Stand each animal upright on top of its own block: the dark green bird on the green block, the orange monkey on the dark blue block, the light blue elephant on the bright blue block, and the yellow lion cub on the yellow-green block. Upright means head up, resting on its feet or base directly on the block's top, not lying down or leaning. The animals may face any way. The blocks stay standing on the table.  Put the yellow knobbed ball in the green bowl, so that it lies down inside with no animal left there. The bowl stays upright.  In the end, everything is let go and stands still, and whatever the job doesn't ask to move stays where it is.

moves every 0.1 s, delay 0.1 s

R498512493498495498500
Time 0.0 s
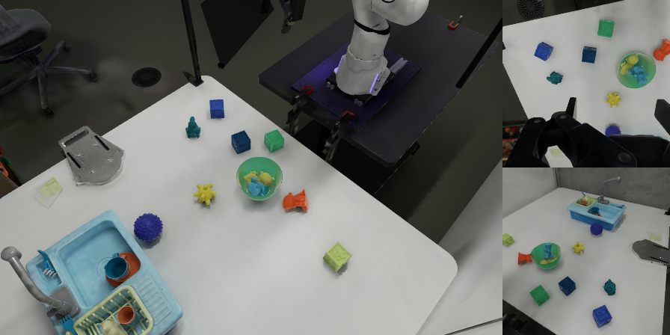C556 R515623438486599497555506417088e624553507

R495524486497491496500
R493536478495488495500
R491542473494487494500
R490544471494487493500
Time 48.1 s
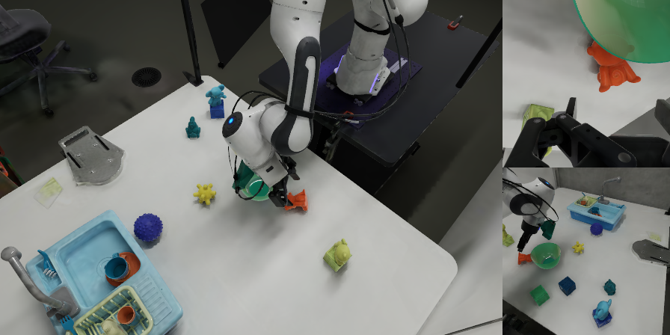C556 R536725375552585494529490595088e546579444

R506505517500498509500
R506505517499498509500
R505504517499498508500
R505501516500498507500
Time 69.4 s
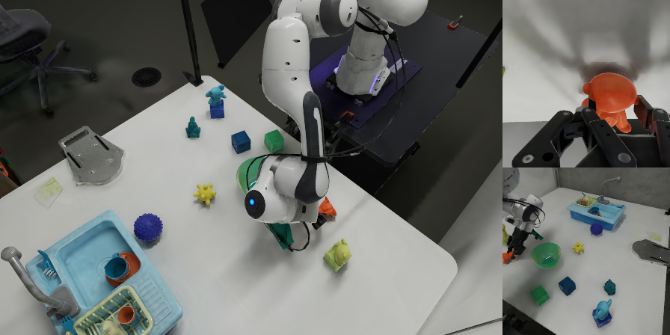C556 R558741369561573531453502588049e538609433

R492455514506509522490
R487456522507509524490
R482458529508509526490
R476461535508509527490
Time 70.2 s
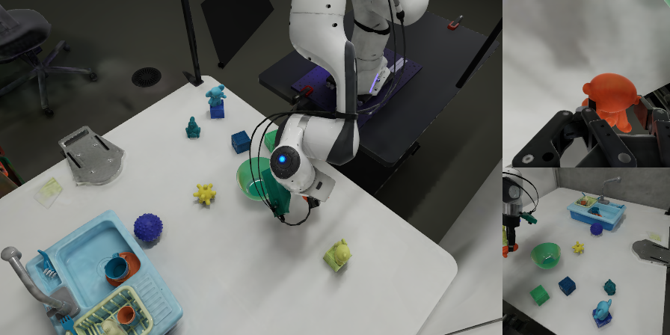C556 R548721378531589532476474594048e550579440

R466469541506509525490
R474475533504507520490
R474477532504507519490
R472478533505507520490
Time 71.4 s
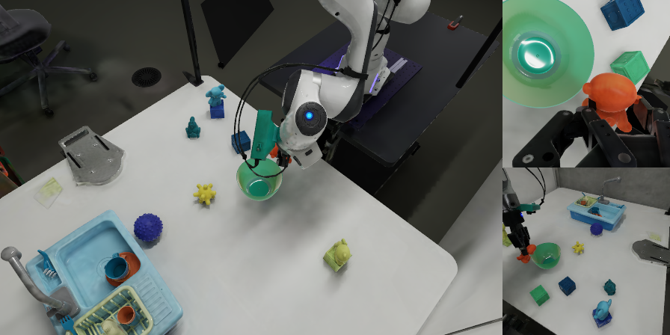C556 R523707406488589545518457589048e566561449

R470487530504507520490
R474488525503506517490
R473490528504507518490
R471490530505508520490
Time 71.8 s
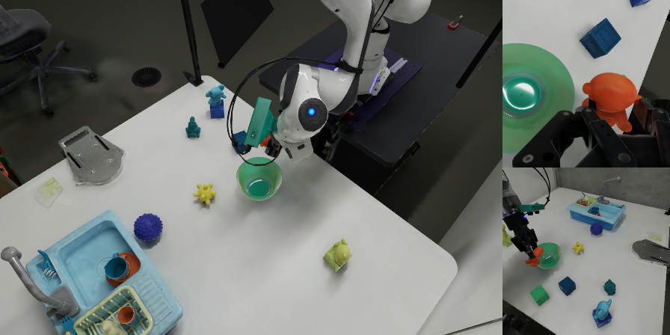C556 R515706415477584549531458586048e567560451

R475490524504506517490
R474492526505507519490
R472494528506508521490
R469498531508509525490
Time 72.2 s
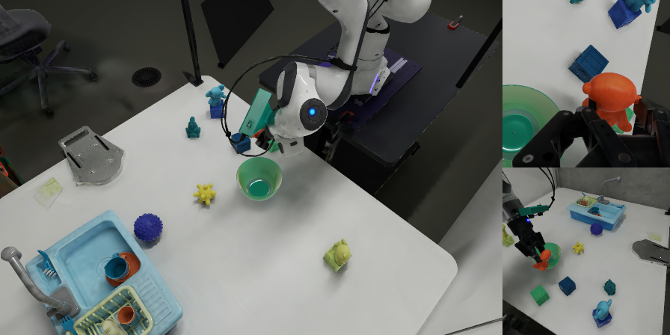C556 R508705423468578553544462582048e567560450

R468503531508510526490
R469509527509510526490
R471512523508510526490
R476509512507507520490
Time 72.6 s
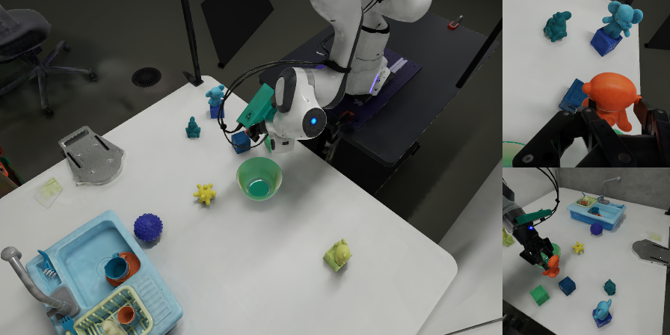C556 R501706433457566562560469574048e565562447

R477510506506507519490
R477510503506506519490
R477510503506506519490
R481507500506504515490
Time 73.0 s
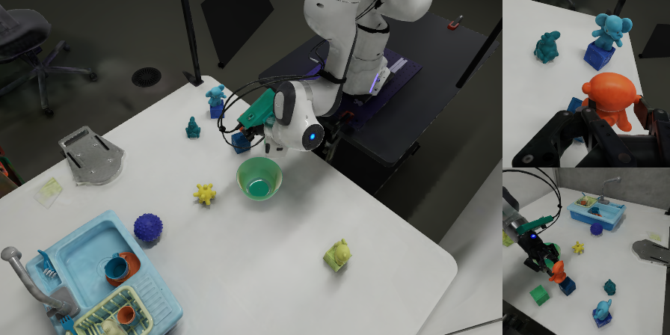C556 R498710438452556568570477568048e563568441

R483507498505503513490
R484506496505503512490
R485506496505503512490
R486506496505503512490
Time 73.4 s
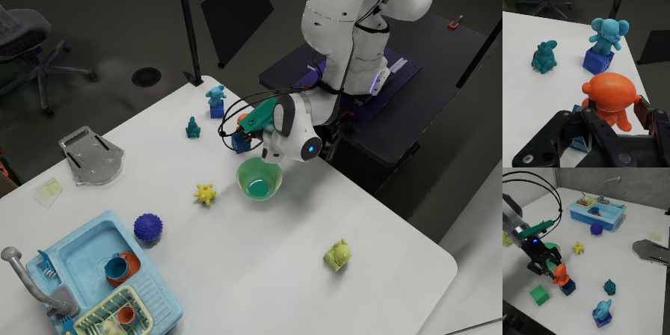C556 R496713439450549572574482564048e561574435

R487507497505503512490
R487507497505503512490
R488505497504502510490
R489502496503501508490
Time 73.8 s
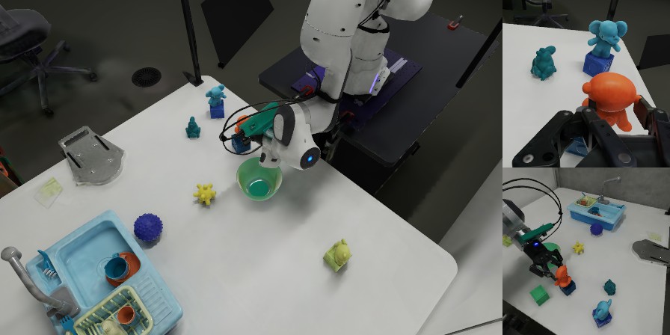C556 R496716439449543574578486562048e561578431

R489499495503501506490
R490496495503500505490
R490495495502500504490
R491495496502500504490
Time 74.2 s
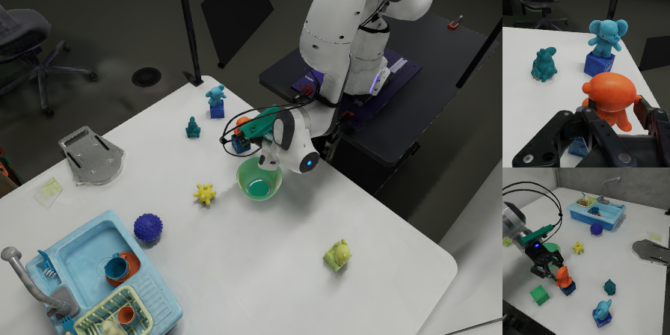C556 R495717439448541575578488561048e560581430

R493496497502500503490
R495498498
R498500499
hold
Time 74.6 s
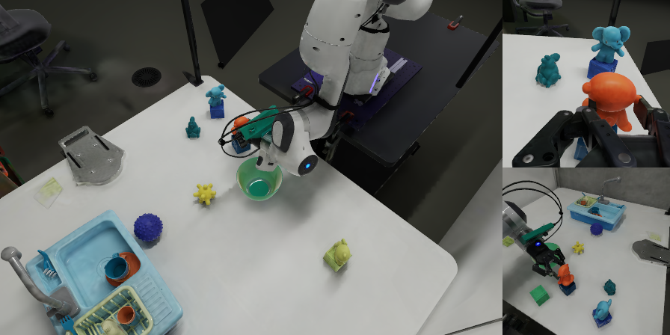C556 R493716438447539576579489561048e560581429

hold
hold
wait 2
R501506500499500501490
R502513500498500502490
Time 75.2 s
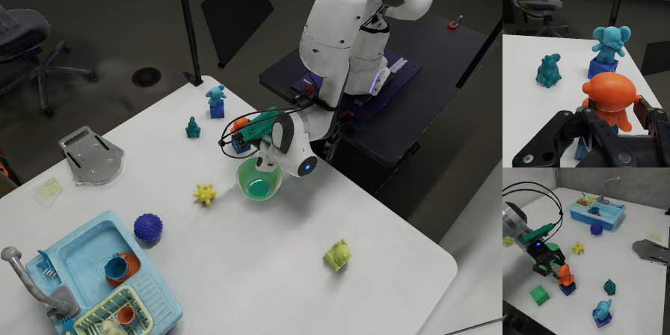C556 R493716438447538576579489561048e560582428

R502517500498500502490
R501520499
R499520498
R498518497
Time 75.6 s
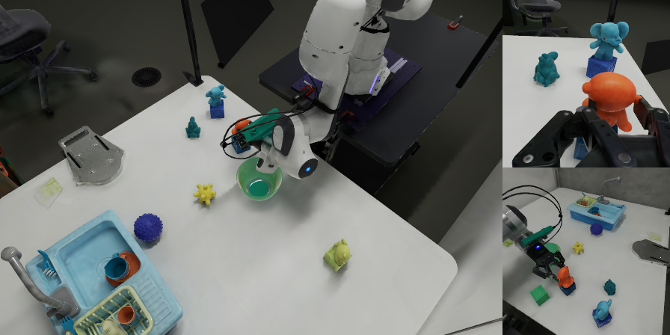C556 R494719439447537576580491560048e560584427

R498515496
R498513496497499499490
R498510496497499499490
R498508497497499499490
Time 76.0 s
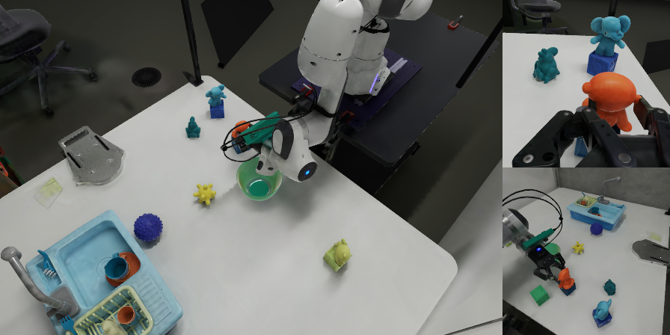C556 R493722439447537576580491560048e559587425

R499507498
R499507498
R499506498
R499506498
R499505499499499499540
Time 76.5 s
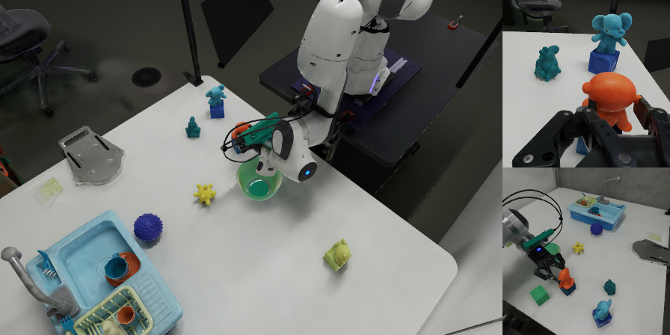C556 R493723438447538576579492560048e559587425

R499504500499499499540
R500502501499500500540
R500501501500500500533
R500500501500500500525
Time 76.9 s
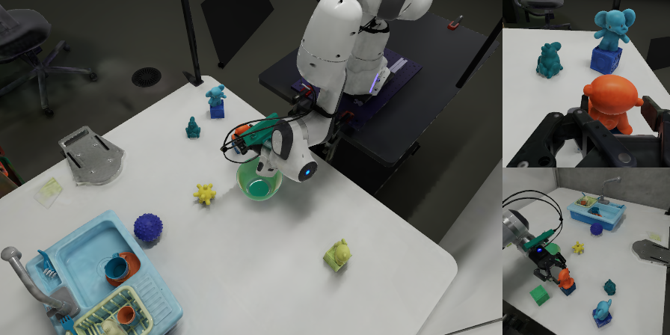C556 R493724438446539575579492561067e559588425

R501500501500500500517
R501500501500500500508
hold
hold
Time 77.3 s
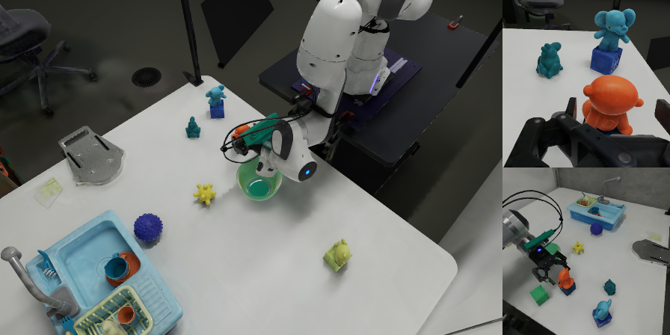C556 R493724438446539575579492561088e559587425

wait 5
R506493492
R512487485
R512469479494503497500
R509451477489506495500
R492443487484509493500
R478443498480511489500
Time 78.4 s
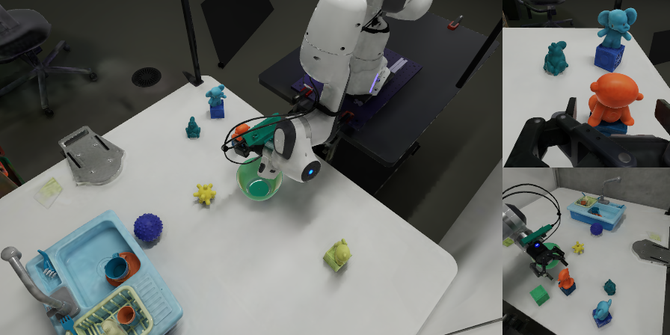C556 R494719432447543573579496561088e560583428

R468458511480511488500
R463472519482510488500
R465485520484509490500
R467496517486507491500
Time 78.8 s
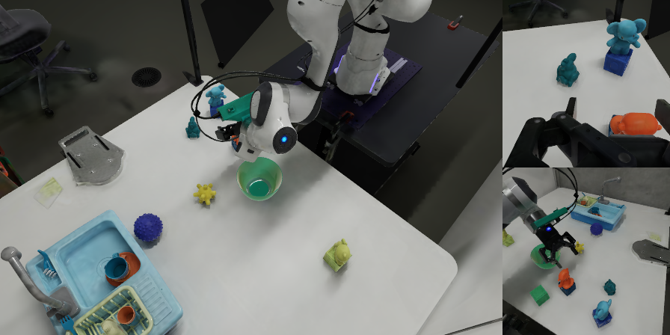C556 R481707434457560567585501553088e557571441

R467502513487506491500
R465504510488506492500
R461508509488506492500
R459513509488505492500
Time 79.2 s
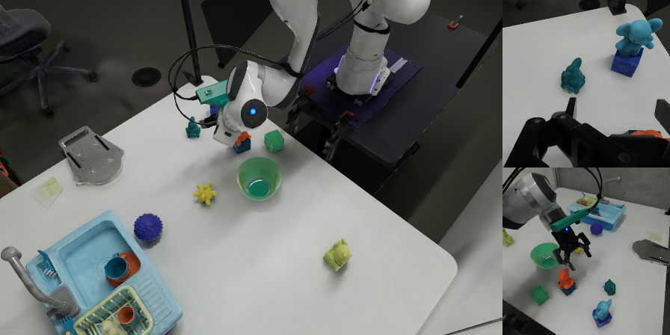C556 R471708440466571561588502547088e552570449

R458519509488505492500
R459527509488505493500
R461532509488505493500
R464533507489505493500
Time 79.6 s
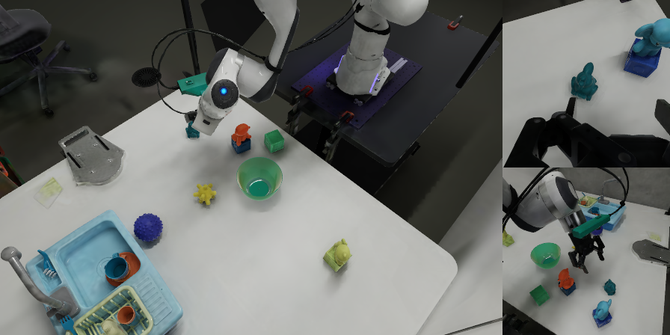C556 R460712445473580553591502542088e545573453

R472526502492503494500
R478525498492503495500
R484524493492502495500
R488523492493502495500
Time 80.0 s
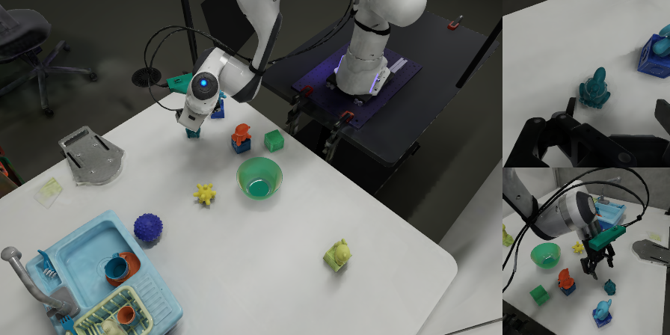C556 R452720449479585548593502538088e538579456

R489521493494501496500
R490518494494501496500
R491515494495501496500
R492513494495501496500
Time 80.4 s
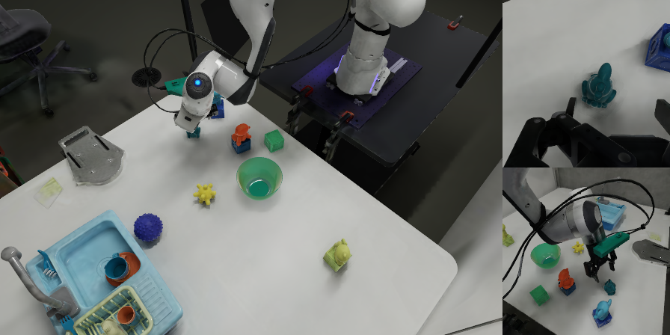C556 R451725450482588544594502535088e535582457

R492511493495500497500
R492511493495500497500
R493511493495500497500
R493508493496500497500
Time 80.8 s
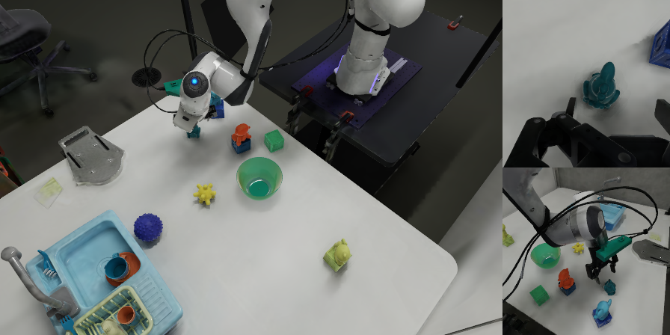C556 R450728450483589541594502534088e533584458

R494506493497500497500
R495504492498500498500
R495503491
R496502491
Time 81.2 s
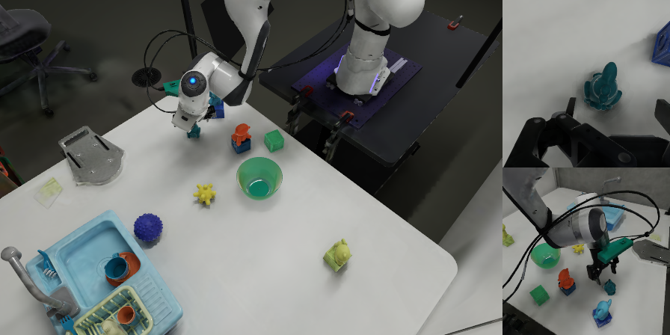C556 R449729451484590540594502534088e532585459

R496502492
R497502494
R498501496
hold
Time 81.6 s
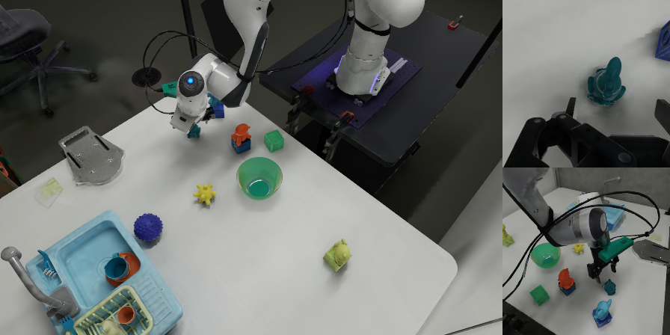C556 R448730449485591539594501534088e532586459

hold
hold
R501499501
R501499502
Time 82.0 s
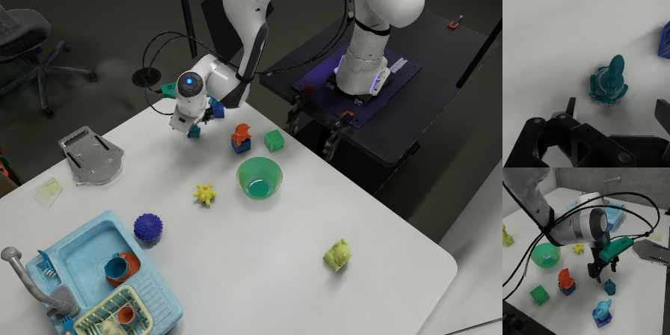C556 R448730448485591538594501534088e532587459

R501499501
R501499501
hold
hold
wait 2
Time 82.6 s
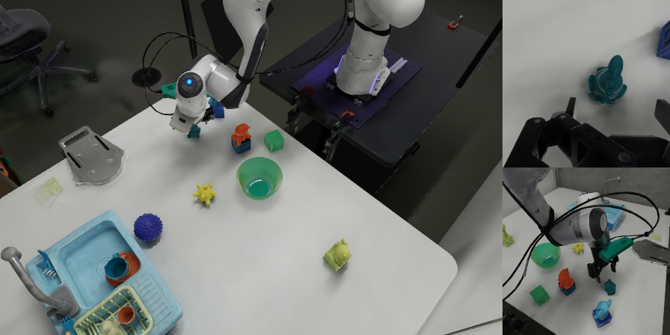C556 R448730448485591539594501534088e531587458

hold
R498512507500498500495
R495525512500497500495
R493533516500497500500
R490537516
R489533513499497501500
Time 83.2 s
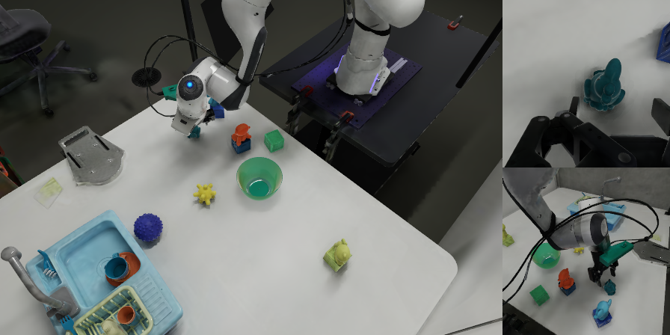C556 R449735451487591540594499534082e530589458

R488527509499497502500
R489519506499497502500
R489514504499497502500
R491509502499497502500
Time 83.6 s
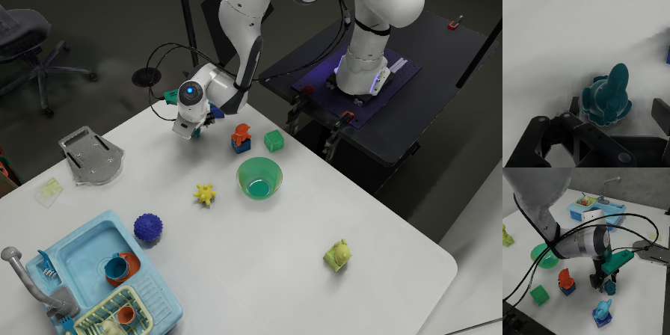C556 R448742454487591540594498534082e527595458

R492506502499497502500
R493504502499497502500
R493503502499497502500
R493503502499497502500
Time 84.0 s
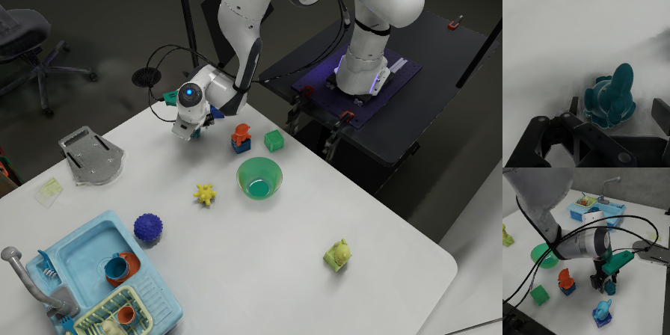C556 R447743454487591540594498534082e527596458

R495503502499498502500
R497503502499499501460
R498502501499500501460
R499500500500500501460
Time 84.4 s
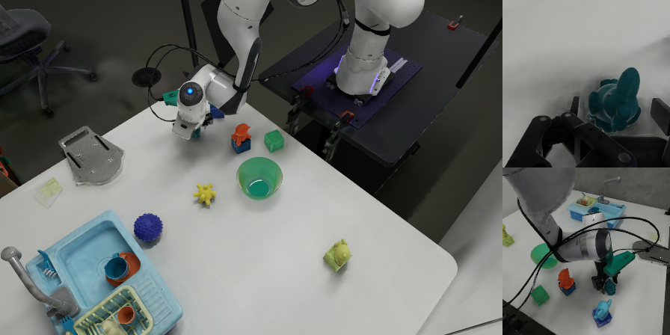C556 R446744455485591539593500537076e526597458

R500499499500500500460
R501499498500501500460
R501499499500501500460
R502500499500501500460
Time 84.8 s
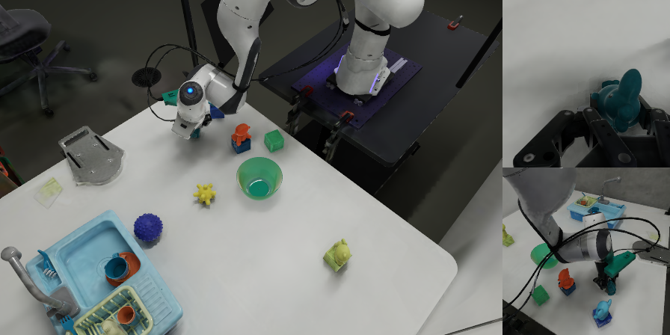C556 R445744455484591539593500537046e526597459

R502500499500501500460
R502500499500501500460
R502500499
R502500499
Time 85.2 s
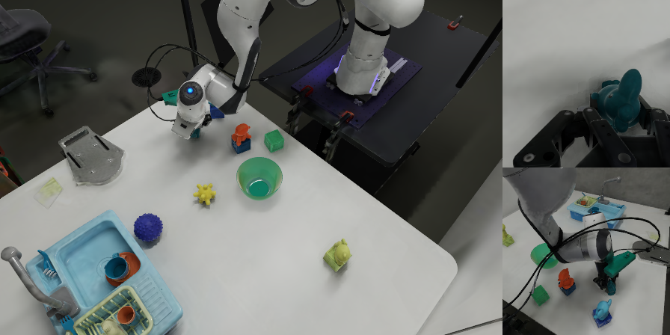C556 R445744455484591539593500537046e526597459

R502500499
R502500499
R502492499
R502483499
R505463499500504500490
R508444499500509499490
